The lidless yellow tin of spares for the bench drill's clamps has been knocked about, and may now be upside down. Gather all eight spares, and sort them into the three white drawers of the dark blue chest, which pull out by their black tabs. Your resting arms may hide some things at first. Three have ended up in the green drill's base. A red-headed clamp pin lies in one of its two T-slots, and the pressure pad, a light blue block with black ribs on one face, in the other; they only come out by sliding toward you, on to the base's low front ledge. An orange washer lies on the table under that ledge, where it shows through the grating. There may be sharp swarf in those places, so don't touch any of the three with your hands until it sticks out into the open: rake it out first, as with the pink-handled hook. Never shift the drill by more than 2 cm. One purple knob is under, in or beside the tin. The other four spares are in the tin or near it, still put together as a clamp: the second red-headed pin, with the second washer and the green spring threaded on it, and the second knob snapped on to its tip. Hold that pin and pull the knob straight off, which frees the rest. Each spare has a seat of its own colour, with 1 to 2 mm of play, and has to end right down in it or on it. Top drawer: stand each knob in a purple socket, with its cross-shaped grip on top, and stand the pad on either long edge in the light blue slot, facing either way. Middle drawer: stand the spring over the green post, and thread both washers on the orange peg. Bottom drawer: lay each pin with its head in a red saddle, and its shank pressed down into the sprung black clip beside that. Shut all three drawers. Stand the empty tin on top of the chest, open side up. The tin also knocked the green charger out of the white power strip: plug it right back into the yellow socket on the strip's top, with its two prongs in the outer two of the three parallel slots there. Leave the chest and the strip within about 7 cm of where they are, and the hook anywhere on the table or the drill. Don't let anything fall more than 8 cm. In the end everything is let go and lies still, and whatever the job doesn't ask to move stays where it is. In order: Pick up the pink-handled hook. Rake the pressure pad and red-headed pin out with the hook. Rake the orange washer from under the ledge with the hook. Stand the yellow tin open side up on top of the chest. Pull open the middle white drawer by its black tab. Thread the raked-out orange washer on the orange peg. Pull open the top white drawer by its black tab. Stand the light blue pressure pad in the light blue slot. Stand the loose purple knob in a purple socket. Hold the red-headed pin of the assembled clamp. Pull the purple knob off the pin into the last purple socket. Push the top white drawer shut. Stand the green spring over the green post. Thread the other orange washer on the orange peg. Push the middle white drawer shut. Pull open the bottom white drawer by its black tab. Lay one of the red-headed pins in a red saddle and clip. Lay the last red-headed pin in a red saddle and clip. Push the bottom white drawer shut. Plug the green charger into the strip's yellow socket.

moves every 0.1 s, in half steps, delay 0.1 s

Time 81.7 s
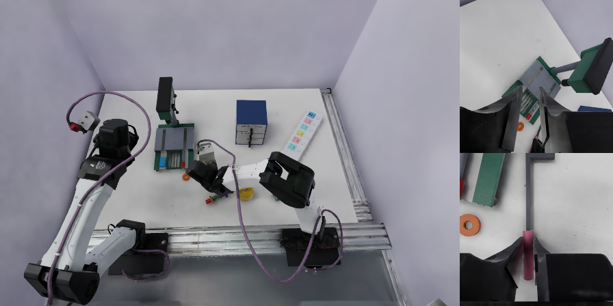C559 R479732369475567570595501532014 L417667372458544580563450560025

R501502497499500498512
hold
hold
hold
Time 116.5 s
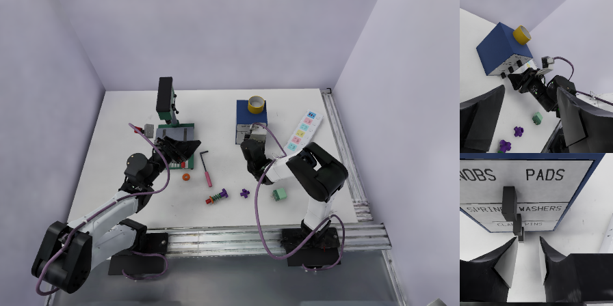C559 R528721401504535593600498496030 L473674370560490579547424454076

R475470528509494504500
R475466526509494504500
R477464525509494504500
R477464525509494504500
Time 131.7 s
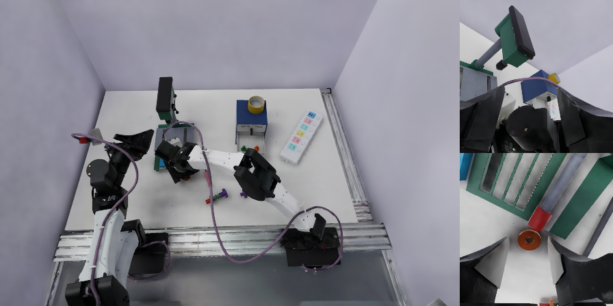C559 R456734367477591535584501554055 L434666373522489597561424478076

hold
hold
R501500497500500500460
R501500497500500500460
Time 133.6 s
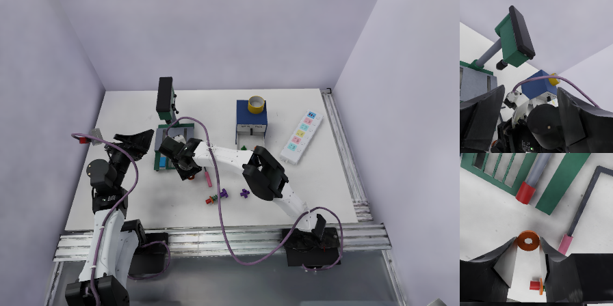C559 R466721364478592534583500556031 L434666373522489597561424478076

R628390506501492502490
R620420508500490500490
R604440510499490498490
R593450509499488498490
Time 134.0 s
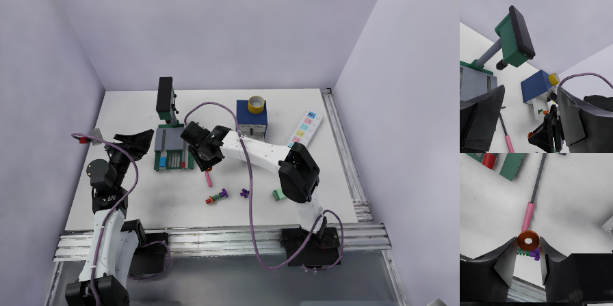C559 R484706366475591534582501557031 L434666373522489597561424478076

R565464505498488497490
R567466508498488497490
R570464513499488498490
R586464518499488498490
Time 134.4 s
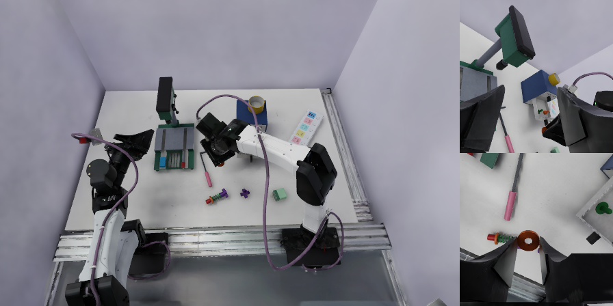C559 R494702368474591533580501560031 L434666373522489597561424478076

R572466514499490498490
R570468518500488500490
R567476521499486498490
R582482527498486497490
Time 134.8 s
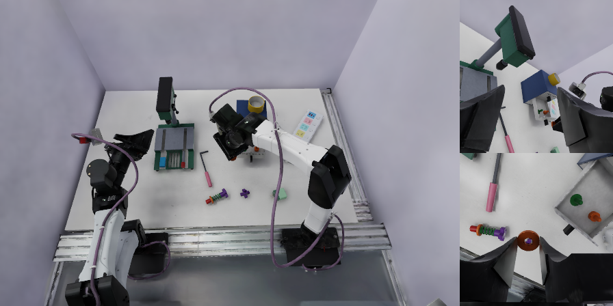C559 R505698372473591532578501563031 L434666373522489597561424478076

R568484523499488498490
R562488529500486500490
R556496533498484501490
R562504545498484501490
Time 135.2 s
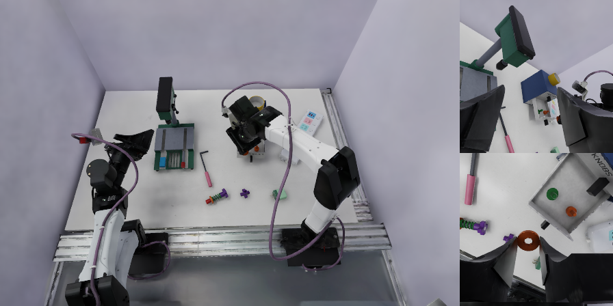C559 R516697377473591532576500565031 L434666373522489597561424478076

R554504538498488501490
R537522541500486500490
R517534541498484501490
R511542547498486501490
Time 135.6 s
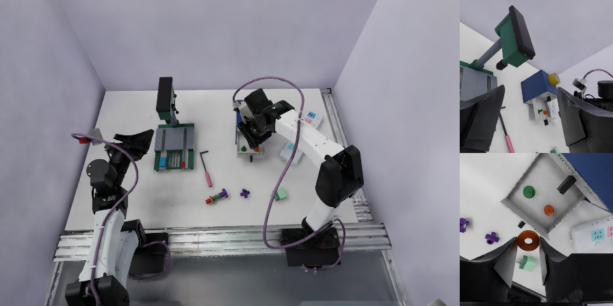C559 R524698384473591531574499567031 L434666373522489597561424478076

R510546550498490501490
R507536540498492501490
R501528530499492503490
R499526523500494504490
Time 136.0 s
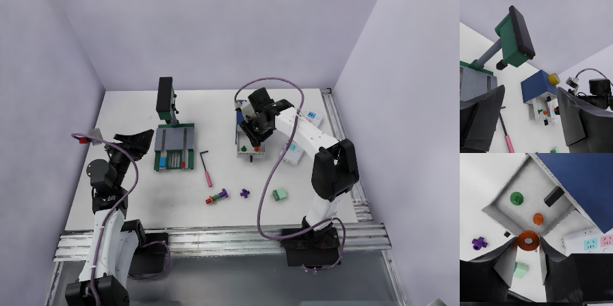C559 R527704389473591530572499569031 L434666373522489597561424478076

R497528520
R499526514
R498524513
R497524511
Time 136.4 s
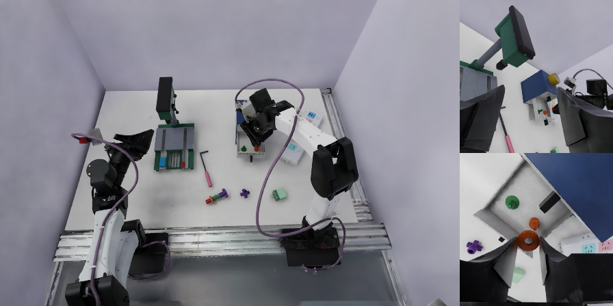C559 R527706391472591530571499570031 L434666373522489597561424478076

R500526512
R501530511
R500526509
R498520508
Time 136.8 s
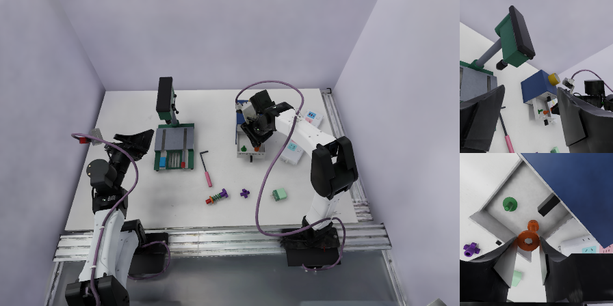C559 R528709391472591530571499570031 L434666373522489597561424478076

R495514507
R495512507
R497512506
R498512504
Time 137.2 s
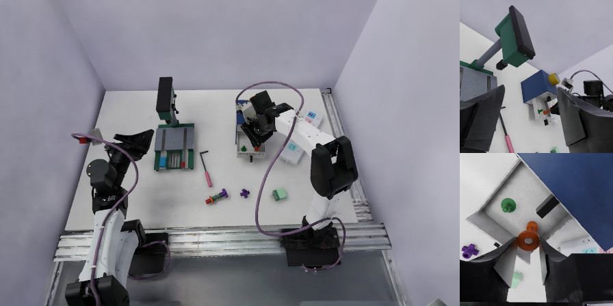C559 R528709392471591531571499570031 L434666373522489597561424478076

R498510504
R499504503
R498498504
R498496504
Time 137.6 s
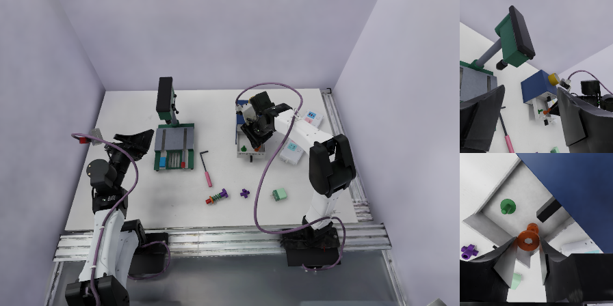C559 R528711391471591528571501571031 L434666373522489597561424478076

R498496504
R499496503
R499496503
R499496503
R499496503
R499496503
R499496503
R505502504
R510506506
R510506506
R506508503
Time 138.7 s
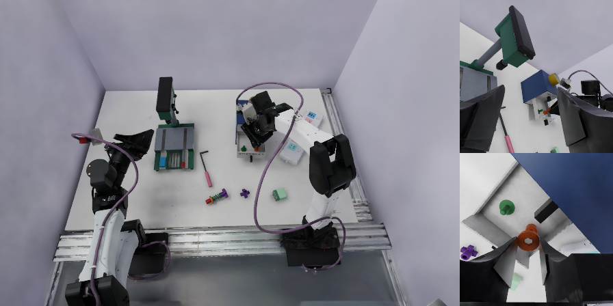C559 R528711393470591530571500570031 L434666373522489597561424478076

R502512496
R499516494
R501522493
R502528492
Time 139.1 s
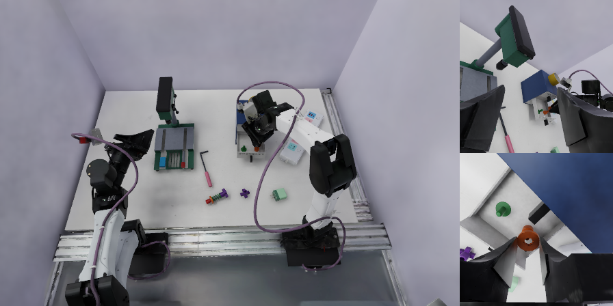C559 R528711394470590531571500570031 L434666373522489597561424478076

R503536489
R502538487494500497490
R502538487494500497490
R503532489
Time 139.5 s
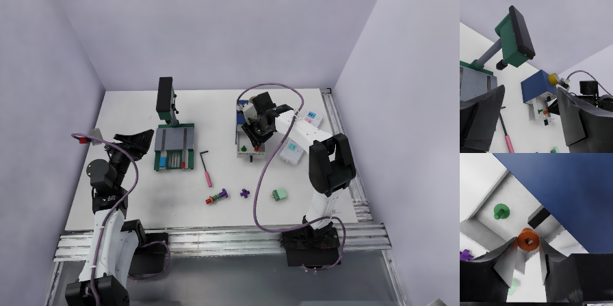C559 R528713394470590531571500570031 L434666373522489597561424478076

R504532486
R504532486494500497490
R504532484494500497490
R504532484494500497490
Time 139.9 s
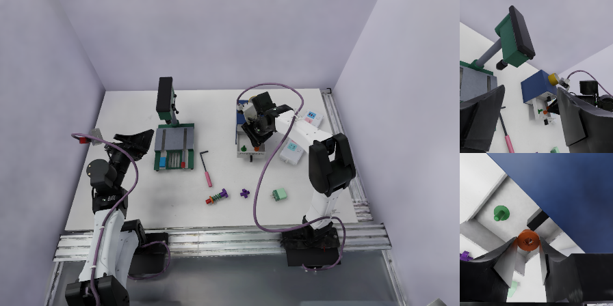C559 R528713395469590532571499570031 L434666373522489597561424478076

R504532484494500497490
R505532481491500496490
R505532476490500494490
R506532474488500495490
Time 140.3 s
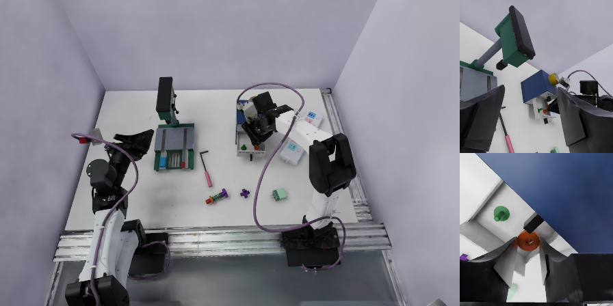C559 R528713396469589534571498570031 L434666373522489597561424478076

R506532474488500495490
R506532474488500495490
R506532474488500495490
R506532474488500495490
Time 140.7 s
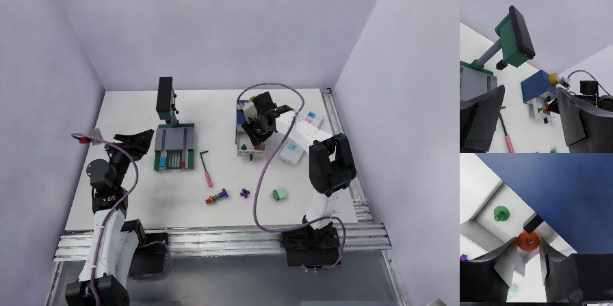C559 R528713396469589534571498570031 L434666373522489597561424478076

R507532473488500495490
R500500500500500500490
hold
hold
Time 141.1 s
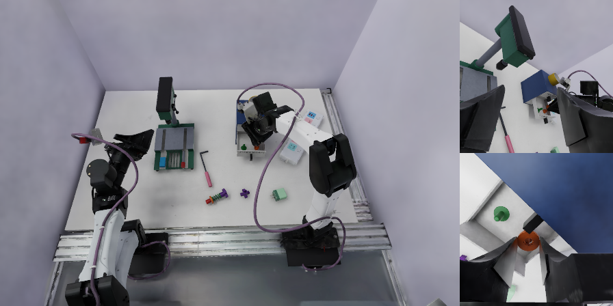C559 R528713396469588535571498570031 L434666373522489597561424478076

hold
R500506496
R501510493496500498490
R501510490
R504510486
R503510485
R503510482
R504510479
R506510478
R509510476494500497490
R510510473494500497490
R509514476491500496490
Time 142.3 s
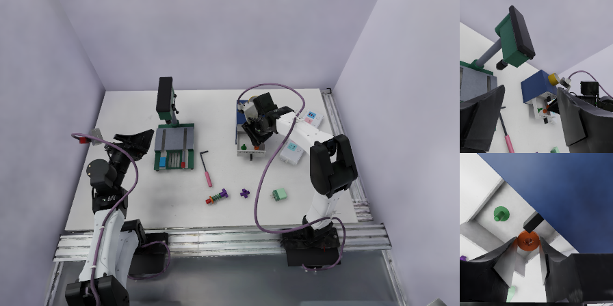C559 R528712396468588536571497570031 L434666373522489597561424478076

R508520477490500494490
R507524480487500494490
R508528482485500495490
R508532486484500493490
R506536487482500492490
R503536485482498492490
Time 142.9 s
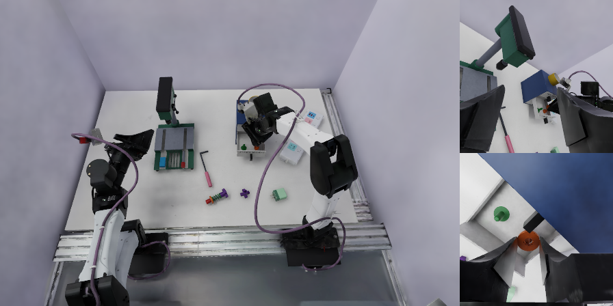C559 R528712396469588536571497570031 L434666373522489597561424478076

R503534482483498494490
R505534476483498494490
R506534474483500494490
R504534475483500494490
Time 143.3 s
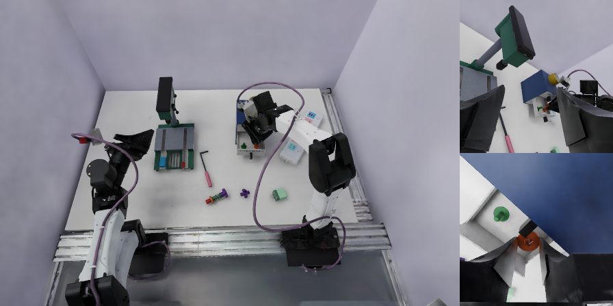C559 R528713398469588536572497570031 L434666373522489597561424478076

R506534474483500494490
R507534475483500494490
R507534475483500494490
R506534474483498494490
R506534474483498494490
R506534474483498494490
R506534474483500494490
R506534474483500494490
R500500500500500500490
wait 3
R496490498
R496478498
R494478490495498499490
R491478484489496497490
R490478483486494496490
R487478485489494497490
R490478490495496499490
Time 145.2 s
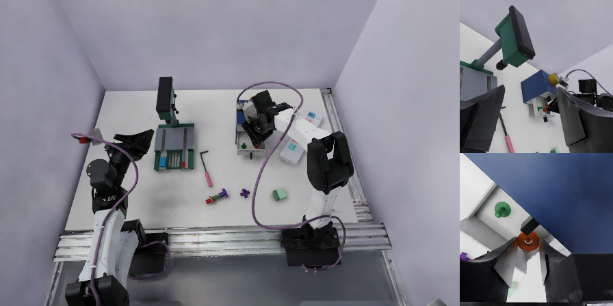C559 R528713396471591529571500570031 L434666373522489597561424478076

R495478499
R498482501
R501484502501500502490
R499484503
R499484503
R497484502
R496484500
R496484500
R496484500
R498484501
R497484502
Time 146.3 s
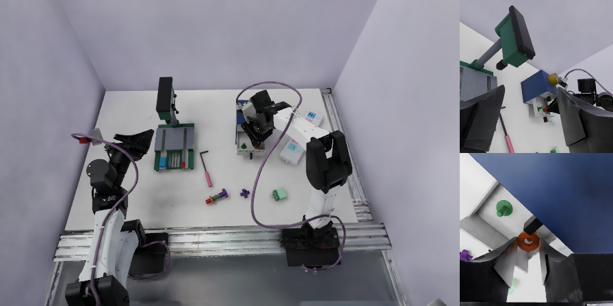C559 R528713395471592528571500571031 L434666373522489597561424478076

R497486502
R498488504
R499492505
R499494505
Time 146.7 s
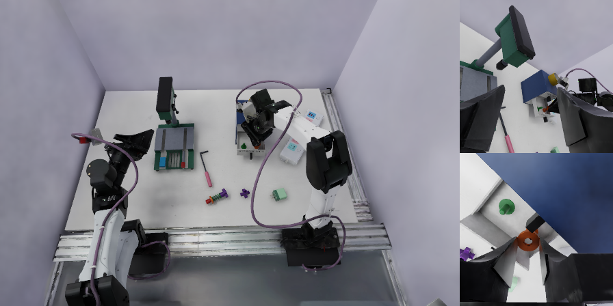C559 R528712395471592527571501571031 L434666373522489597561424478076

R499494505
R499494505
R500494504
R499496503
R499496503
R499496503
R499496503
R500496504
R499496503
R501496502
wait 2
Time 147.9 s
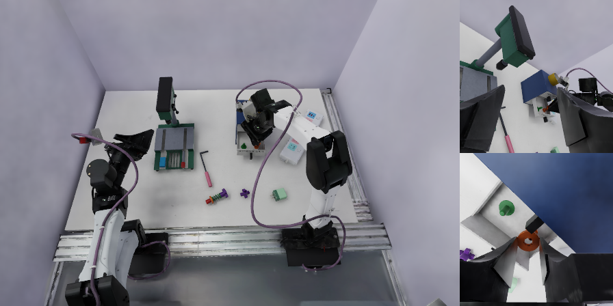C559 R528712395470591528571501571031 L434666373522489597561424478076

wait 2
R504500500
R504502500
R504504500
R503506498
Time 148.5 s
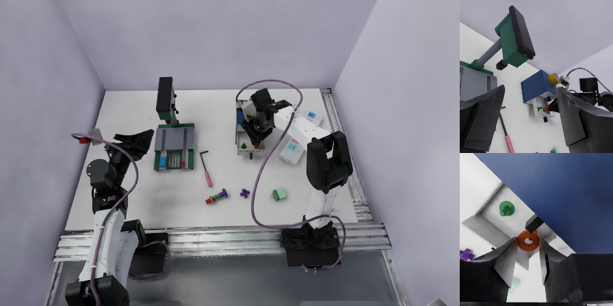C559 R527711396470591529571501571031 L434666373522489597561424478076

R505506497
R504506495
R504506495
R504506495
R504506495
R504506495
R504506495
R505506497
R503504498
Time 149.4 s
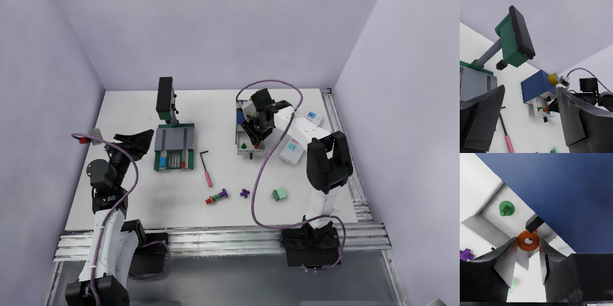C559 R528712395470591529570501571031 L434666373522489597561424478076

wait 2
R504504500
R505506501
R505504501
R505502504
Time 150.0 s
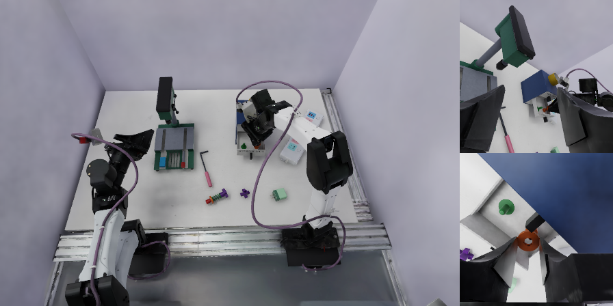C559 R528712395470591528570501571031 L434666373522489597561424478076

R502500503
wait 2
R499504503
R499508503
R501514502
R501520502
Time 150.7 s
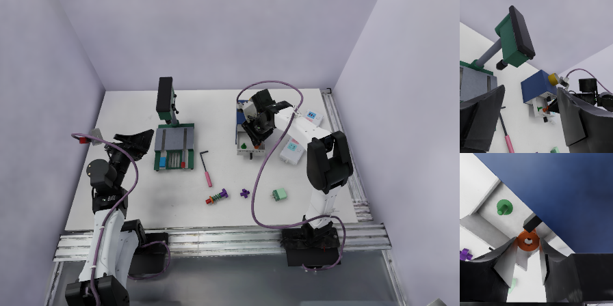C559 R528713395470591529570501571031 L434666373522489597561424478076

R501516502
R499516503
R498520501
R500524500
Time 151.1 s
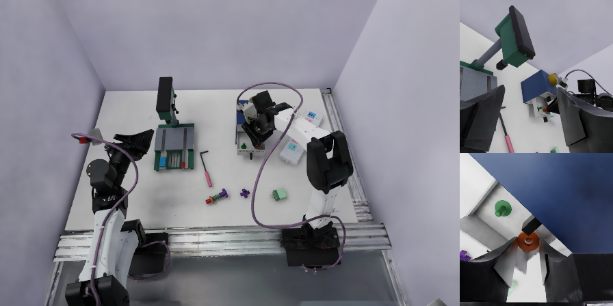C559 R528714395470591529570500571031 L434666373522489597561424478076

R500520500
R500516500
R500512500
R500512500
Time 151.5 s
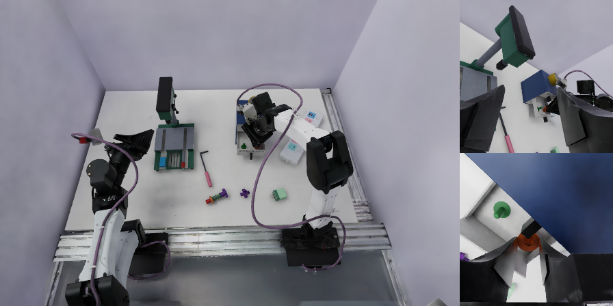C559 R528715395470591529570500571031 L434666373522489597561424478076

R500512500
R500512500
R500512500
R500512500
R500512500
R500512500
R500510500
R500510500
R500510500
R500510500
R500510500
R500510500
R500510500
R500510500497502499514
R500510500497502499509
R500510500497502499509
R504510507
R504510507
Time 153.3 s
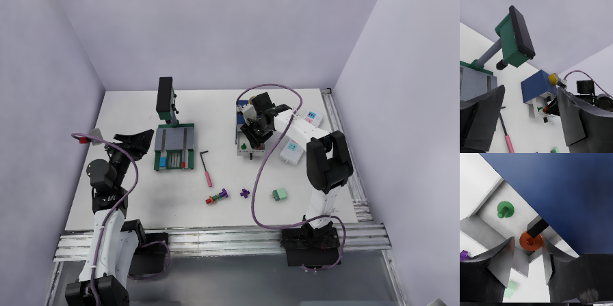C559 R528715394469591528569502572039 L434666373522489597561424478076

R504510507
R509486504
R513464499
R517432497501494497500
R519398496501482497500
R512390498506466499500
